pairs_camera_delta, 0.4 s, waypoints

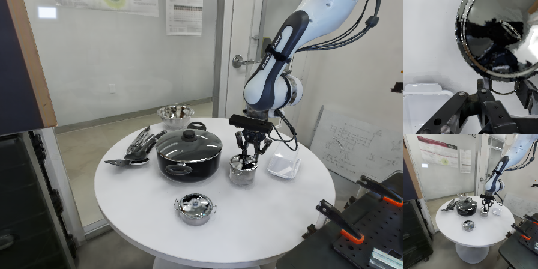R 179 88 849, -8 93 36, -83 -26 49, 31. Camera 518, 3 -89 -45

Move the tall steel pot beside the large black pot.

position x=-6 y=+7 z=+9 rotation rx=-0.9 ry=+0.9 rz=+1.6 grip=-31
